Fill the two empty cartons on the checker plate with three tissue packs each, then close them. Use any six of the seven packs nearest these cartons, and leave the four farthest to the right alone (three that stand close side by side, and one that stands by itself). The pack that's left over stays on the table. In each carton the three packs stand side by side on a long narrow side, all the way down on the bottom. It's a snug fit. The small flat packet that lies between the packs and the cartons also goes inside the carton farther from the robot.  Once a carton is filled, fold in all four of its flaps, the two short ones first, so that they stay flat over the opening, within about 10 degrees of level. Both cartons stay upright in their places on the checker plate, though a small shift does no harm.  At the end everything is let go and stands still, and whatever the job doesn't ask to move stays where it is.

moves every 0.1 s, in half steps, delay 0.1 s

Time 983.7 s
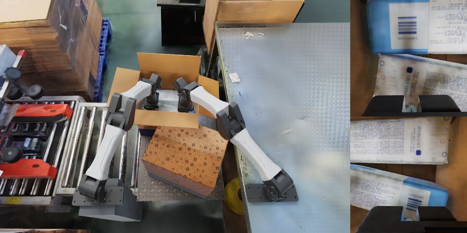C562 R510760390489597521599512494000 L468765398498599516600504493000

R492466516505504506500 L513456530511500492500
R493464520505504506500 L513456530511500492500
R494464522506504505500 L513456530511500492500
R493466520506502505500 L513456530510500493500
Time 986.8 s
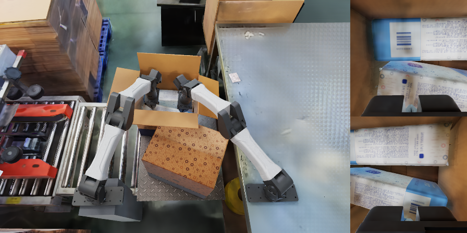C562 R508755391485596522598516493000 L470759402501598521600500493000

R481524422462488516500 L500522487494500499500
R483534405454488515500 L501528484492500499500
R494550412459490509500 L501534482492500499500
R504566419462492503500 L500538480492500499500
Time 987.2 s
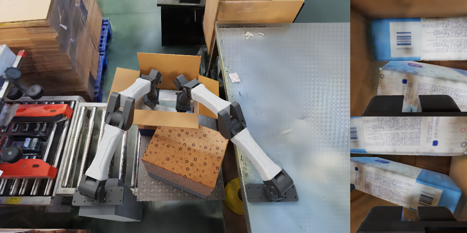C562 R504753386474596511596526495000 L470760401501598520600500493000

R514586439472494496500 L500538480492500499500
R519600456480498493500 L501536482492500499500
R521602464484498489500 L496546475490500500500
R516590475491498492500 L495554471488500501500
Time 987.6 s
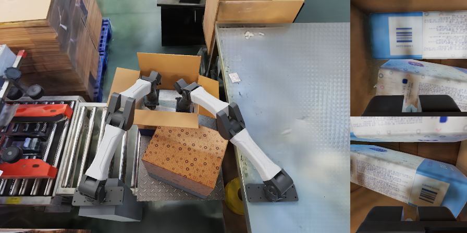C562 R504760381472596502596528494000 L470762400500598518600501493000

R510568490498500494500 L493554465487500502500
R511550502 L492552463487500502500
R510536520508502497500 L493548458484500502500
R514530532512504496500 L491550449480502503500
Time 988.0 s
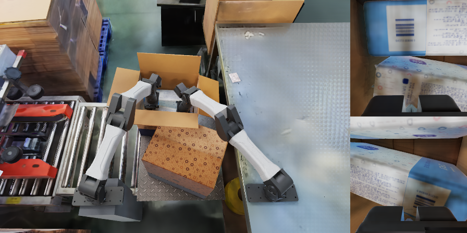C562 R504766381473596501596527494000 L469765398499599516600502493000

R523526543517508492500 L492550446480502503500
R525522559522510493500 L489550443478502504500
R526520571528512491500 L489550446478500504500
R527518582533514490500 L489550448478500504500
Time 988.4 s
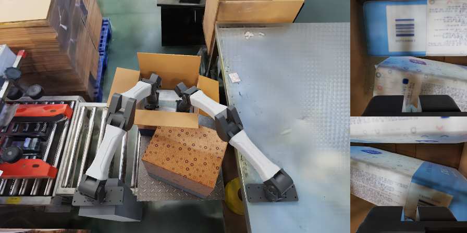C562 R504766382471596503596529494000 L469766398499599516600502493000

R526514591539516488500 L490550450481500504500
R525512599544516485500 L489550453481502504500
R527510608548518484500 L489550453481502504500
R527508615553520480500 L489550453481502504500
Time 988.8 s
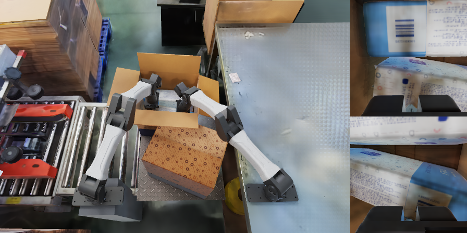C562 R504766384473596506596528493000 L469766399500599517600502493000

R527508615554520482500 L489552453481502504500
R525506616556518481500 L489552453481502504500
R525504619558518481500 L487552452481502504500
R524500625561520481500 L487552452481500504500
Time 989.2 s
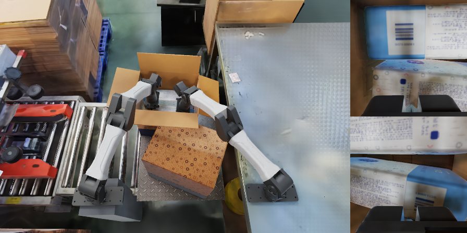C562 R505767387477597513597524493000 L469766400500598518600501493000

R526498623560520482500 L487554452481502504500
R525498622559520485500 L487552450479502506500
R523504603547516489500 L486552448479502506500
R523508583537514492500 L486550445476502505500
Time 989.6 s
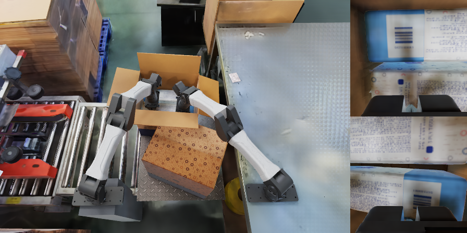C562 R506767391483596523598519493000 L470766401501598520600501493000

R520516550522510493500 L489532463484500505500
R517522522511506494500 L493518478490500503500
R515524506504502495500 L496508488494500502500
R514524502501502494500 L497504492496500501500
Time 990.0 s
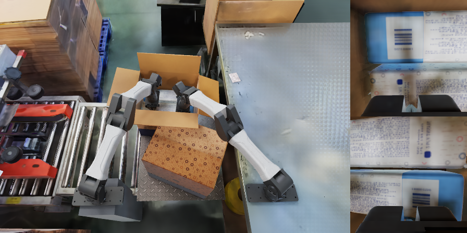C562 R506767392484595525598519493000 L470766402501598521600500493000

R514520492496500495500 L499496496
R511520482492500496500 L500490497497500500500
R511520474488498497500 L499488498
R513518470485498496500 L499488496
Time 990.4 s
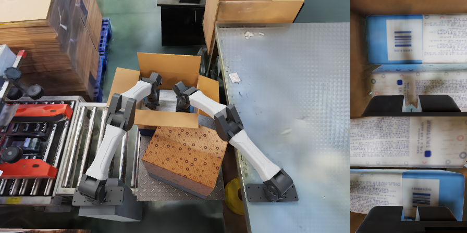C562 R506768392483595525598519493000 L470765402501598521600500493000

R512518466483498498500 L499486496497500500500
R512518466482498496500 L500484497
R514518469485498494500 L499478496
R513516478490498493500 L499470496
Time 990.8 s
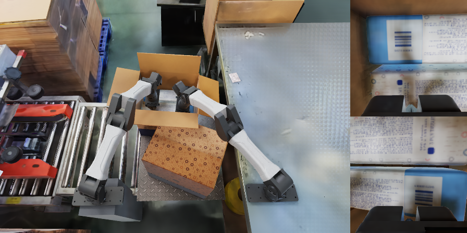C562 R505766391481596523598521494000 L470764402501598521600500493000

R518526474490500493500 L499472496
R519530473488500491500 L500472497
R519530473488500491500 L500472500
R514522479492500493500 L501472502
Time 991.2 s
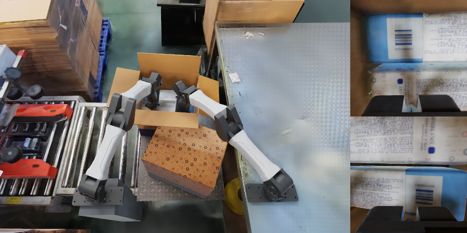C562 R505766391481596522598521494000 L470764401501598520600501493000

R514522479492500493500 L501472502
R514522479492500493500 L502472503
R511514484494500495500 L504472505
R506508491 L503472508
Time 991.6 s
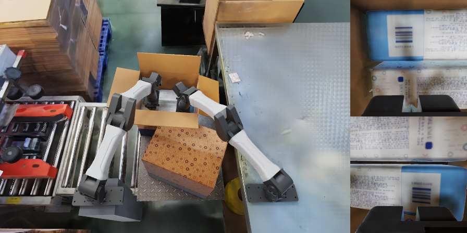C562 R506768390483596520598519493000 L470764401500598519600501493000

R506506491 L504476509
R505506494 L504480509
R502508496 L504484509
R502506496 L502492506
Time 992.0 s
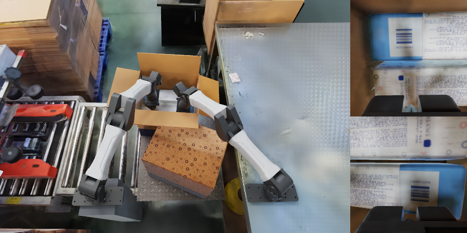C562 R507767389484597519598518493000 L470762401501598519600501493000

R502506499
R503510498
R503510498 L499504498
R503508498 L499504498
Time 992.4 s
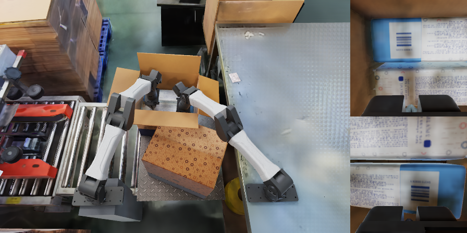C562 R507767389484597519598518493000 L470760402501598520600500493000

R502504499 L499504498
L499504498
L499504498
L500504497
L500504497
L500504497
R500504503 L503498528514500499500
R501506504504500499500 L508492560528500497500
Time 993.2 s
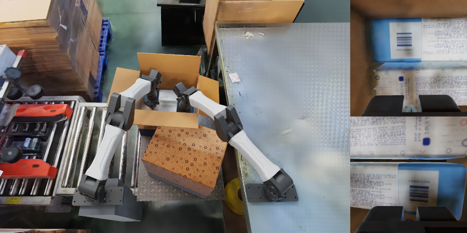C562 R507768388484597518598518493000 L470761402501598520600500493000

R499508506 L510490570532500496500
R500508507 L513484593542500496500
R494494519508500501500 L510480606548500497500
R493494520510500500500 L508480597544502499500
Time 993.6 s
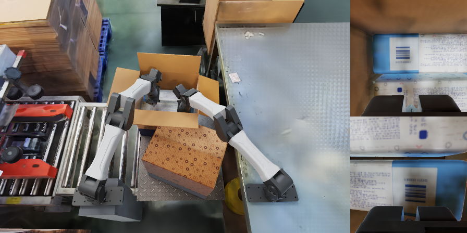C562 R508771387485597517598516493000 L472760411504594534600498493000

R493496520510500500500 L505492589547502499500
R497502520512502499500 L500506583548500501500
R500502520510502497500 L497532545531500501500
R501500522510502497500 L496546518512500503500
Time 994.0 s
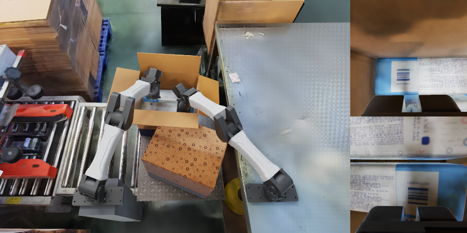C562 R508771388485597519598516493000 L472762419505587549600499493000

R497488530514502499500 L492550493500500503500
R498488534516502501500 L487564477492502506500
R499484546520504500500 L483584450482502509500
R498478560526506501500 L476600425471502512500
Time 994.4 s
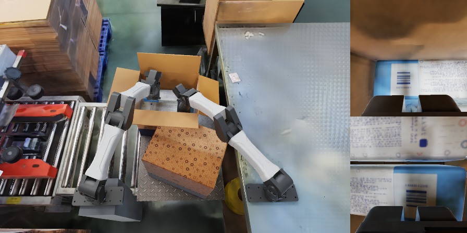C562 R508771389486597520598516493000 L472762419505586550600498493000

R495476559527506502500 L477598427471502512500
R496468578534508502500 L478596424468504511500
R498462597542510503500 L480594420468504511500
R499454608548512501500 L480592424470504510500
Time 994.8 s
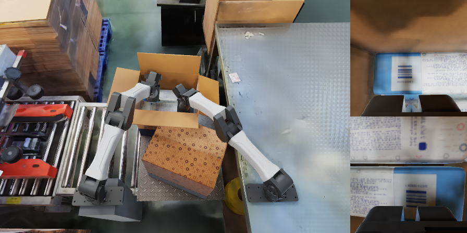C562 R508772391487596523599515492000 L471765416504588547600500493000

R504450618551514501500 L480592424470504510500
R502452609547512502500 L480592424470504510500
R501456597541512504500 L480590424470504510500
R499460588536510505500 L484572449479502509500
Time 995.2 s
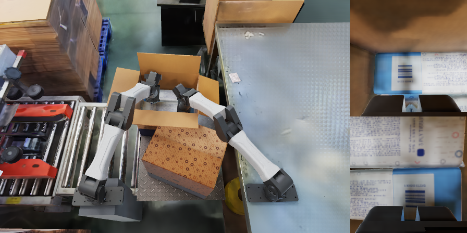C562 R509772393488596526599514492000 L471765416504588546600500493000

R499462578534508505500 L488550474490502507500
R498466570530508503500 L494526499501500504500
R498466570530508503500 L494526499
R496474551522504503500 L499504498498500501500
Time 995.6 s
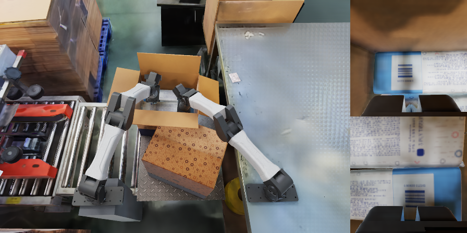C562 R509772393488596527599514492000 L471765416503589546600500493000

R494482532514502502500 L502482499
R496484531514502502500 L499478473483500500500
R496484531514502502500 L497472447468500501500
R495482534514502502500 L498472424457500503500
R495482534516502501500 L501474412453500501500
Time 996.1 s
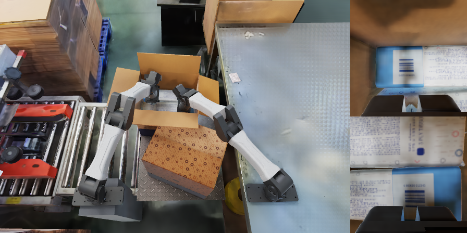C562 R509772392488596526599514492000 L470764412501592538600502493000

R494482535516502501500 L508480421463498501500
R494482535516502501500 L512492426472498499500
R494482535516502501500 L508498438484496499500
R494482532514502502500 L505494451496496501500
